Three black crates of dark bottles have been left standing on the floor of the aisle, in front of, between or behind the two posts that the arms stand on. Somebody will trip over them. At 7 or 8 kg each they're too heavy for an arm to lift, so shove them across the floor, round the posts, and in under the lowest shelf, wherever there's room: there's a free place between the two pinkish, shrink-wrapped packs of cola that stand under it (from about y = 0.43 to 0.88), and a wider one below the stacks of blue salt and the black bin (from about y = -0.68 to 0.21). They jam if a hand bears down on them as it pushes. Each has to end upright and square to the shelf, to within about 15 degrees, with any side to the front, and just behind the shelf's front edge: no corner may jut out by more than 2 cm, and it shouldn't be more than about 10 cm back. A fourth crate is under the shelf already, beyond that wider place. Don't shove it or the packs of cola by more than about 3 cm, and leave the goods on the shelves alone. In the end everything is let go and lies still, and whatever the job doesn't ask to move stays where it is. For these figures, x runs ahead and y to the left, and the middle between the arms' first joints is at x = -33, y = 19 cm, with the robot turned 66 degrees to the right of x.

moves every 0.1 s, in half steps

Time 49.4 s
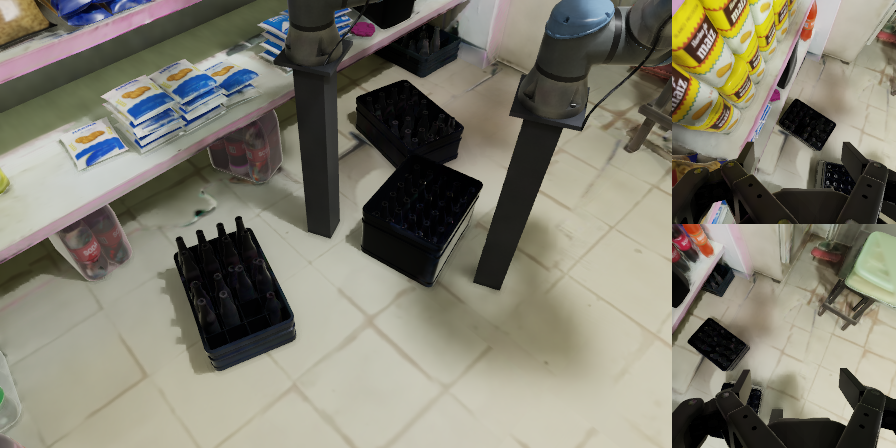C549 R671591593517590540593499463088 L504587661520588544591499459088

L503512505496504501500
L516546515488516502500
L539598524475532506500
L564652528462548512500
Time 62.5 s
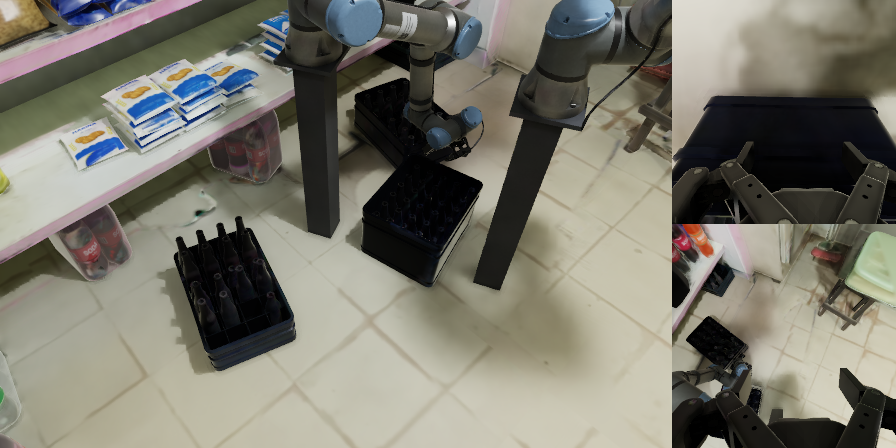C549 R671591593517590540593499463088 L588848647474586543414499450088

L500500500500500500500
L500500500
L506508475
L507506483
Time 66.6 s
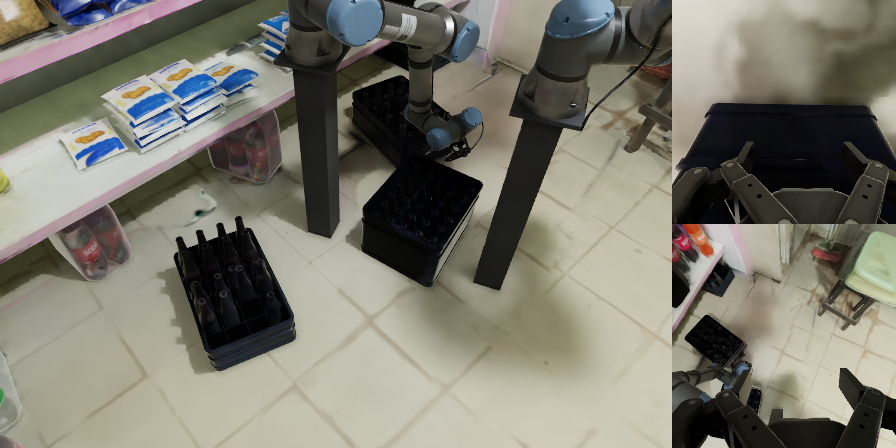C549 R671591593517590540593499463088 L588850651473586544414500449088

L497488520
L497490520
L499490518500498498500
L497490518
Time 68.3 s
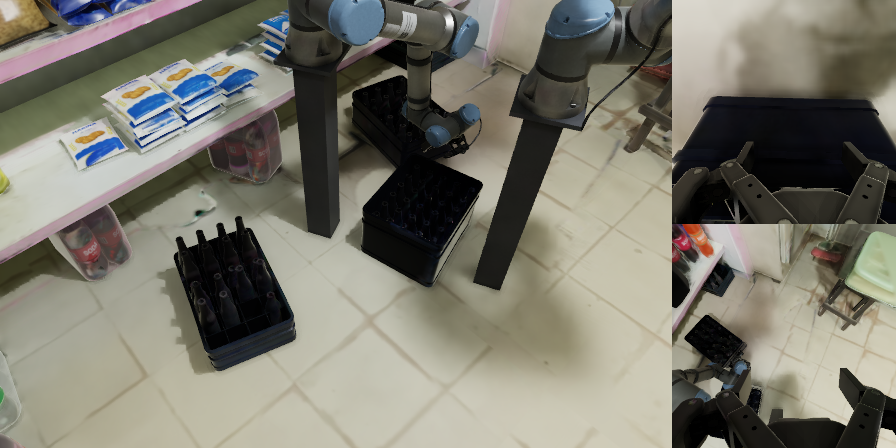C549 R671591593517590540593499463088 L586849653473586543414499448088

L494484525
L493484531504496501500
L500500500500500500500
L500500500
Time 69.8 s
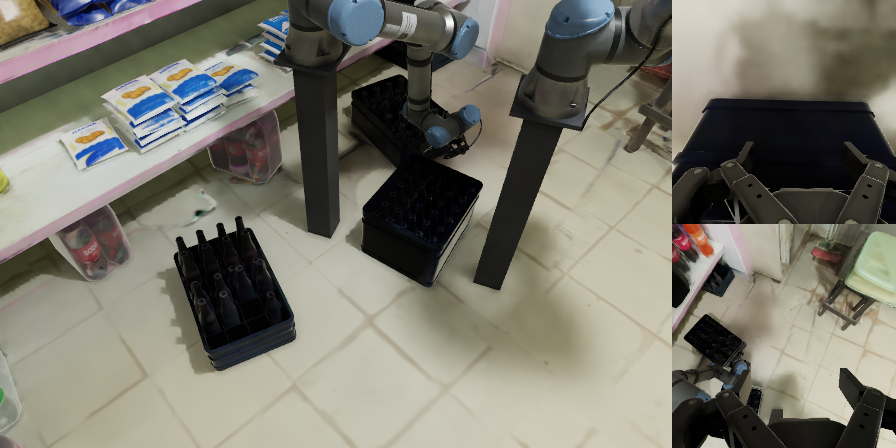C549 R671591593517590540593499463088 L586849653472585544415499448088

L495490519
L497488520
L497488522
L494486525500498498500
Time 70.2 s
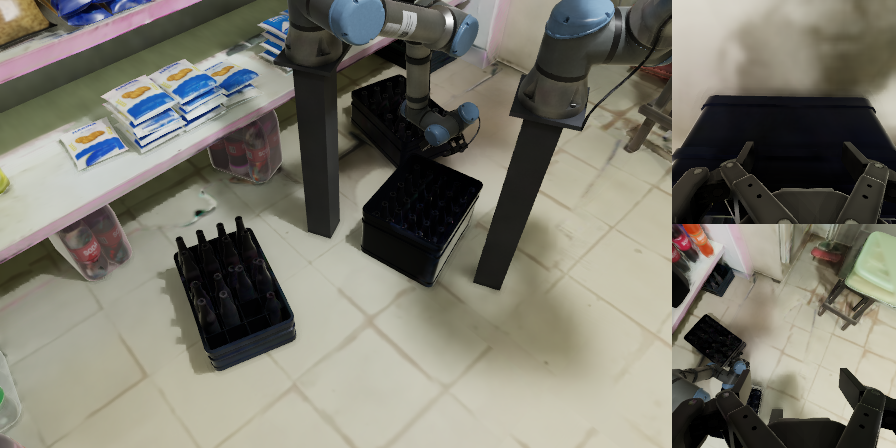C549 R671591593517590540593499463088 L585848654473586543414499448088

L494486525
L494484527
L500500500500500500500
L500500500
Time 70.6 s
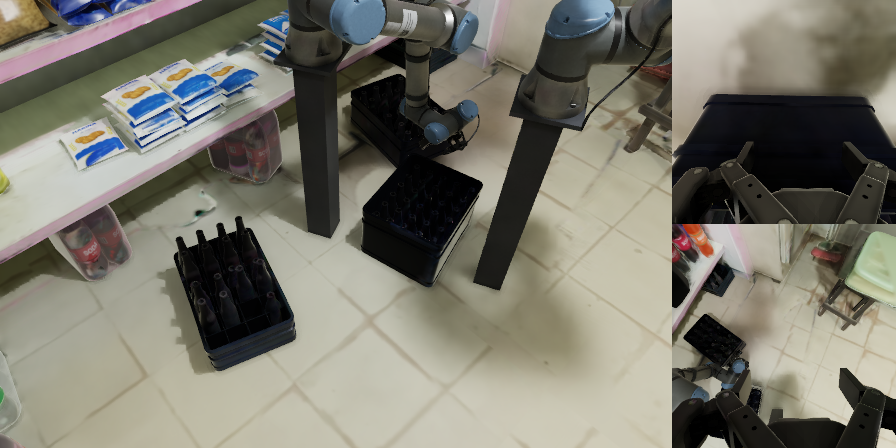C549 R671591593517590540593499463088 L585847655473586543415499448088

L507506481
L509510481
L501500496502500500500
L499496506504500501500
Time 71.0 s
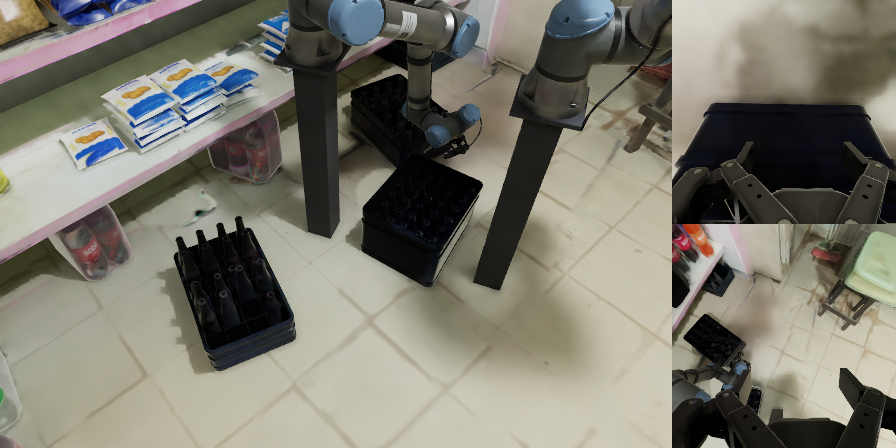C549 R671591593517590540593499463088 L586848652473586543415499448088

L493492517
L495490519
L495490519
L495488517500498500500
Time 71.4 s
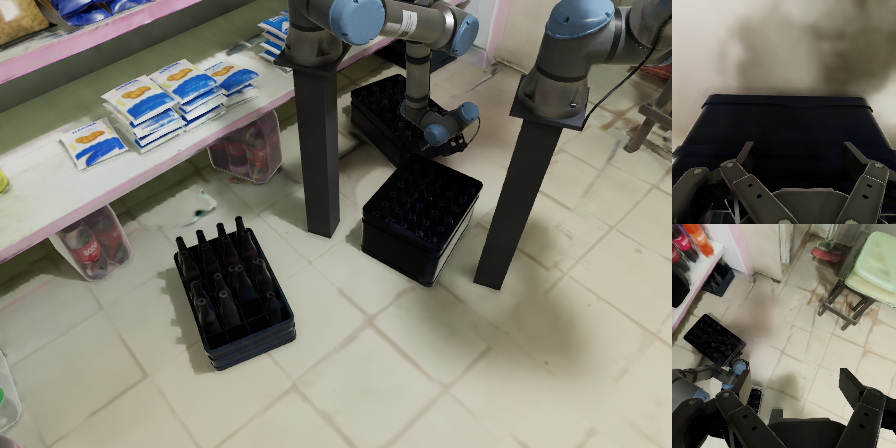C549 R671591593517590540593499463088 L584847655472585544415499448088

L497488520
L495488519
L497490520
L494488525
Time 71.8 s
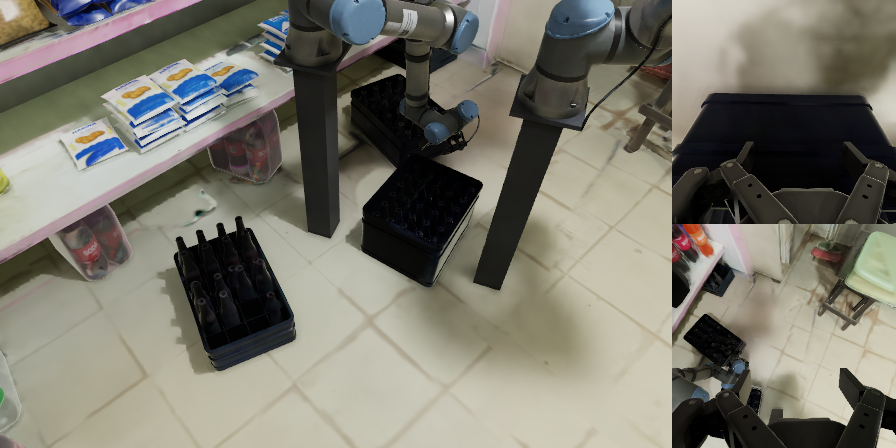C549 R671591593517590540593499463088 L584847655472586543415499448088

L493486529
L493488531
L500500500
L500500500500500500500
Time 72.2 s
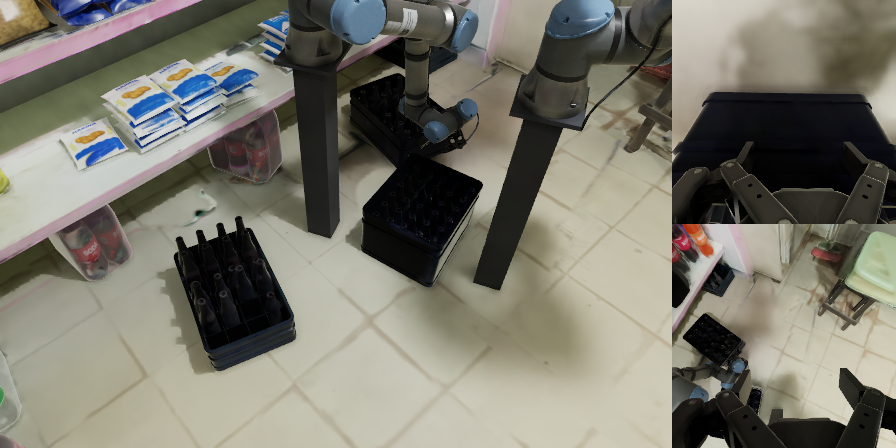C549 R671591593517590540593499463088 L584846656472586543415499448088

L512508478
L510504487
L503504492
L500500500
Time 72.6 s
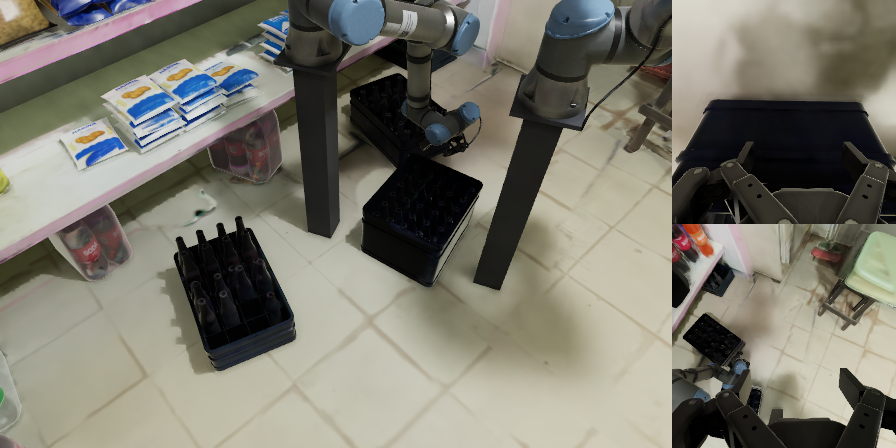C549 R671591593517590540593499463088 L585847654472586544415499447088

L497496506
L494494513502500498500
L493490517
L497488520
L495490517500498500500
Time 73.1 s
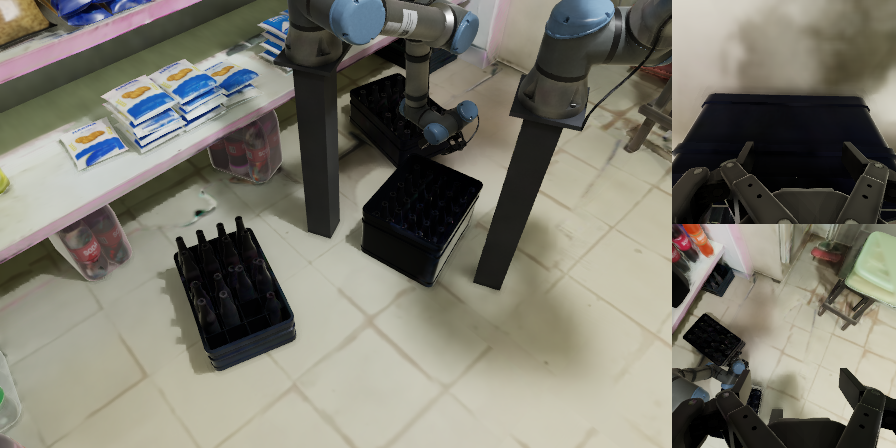C549 R671591593517590540593499463088 L584846656472585544415500447088

L497488522
L497488520
L494486523
L494488523
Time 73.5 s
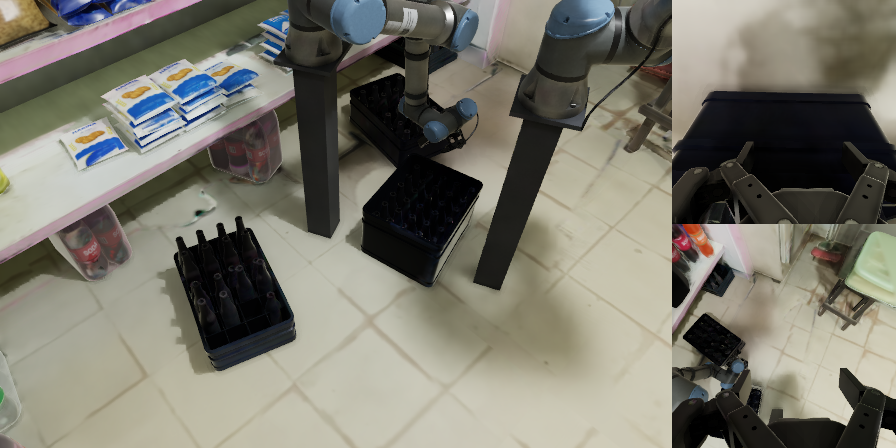C549 R671591593517590540593499463088 L583846656472586543415499447088

L494486527502496500500
L500500500500500500500
L500500500
L510508477
